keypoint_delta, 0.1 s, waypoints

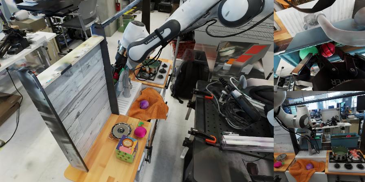R -132 569 800, -40 91 7, -51 -16 -85, 59. Camera 883, 0 66 75, 100 -1 0

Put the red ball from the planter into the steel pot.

R494518504494499496499499503
